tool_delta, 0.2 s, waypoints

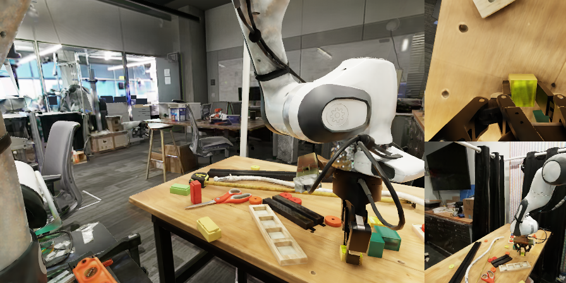R 252 301 386, 0 100 0, 37 0 93, 28. Camera 315, -1 20 98, 100 3 0

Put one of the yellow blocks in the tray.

R506501465500500506472
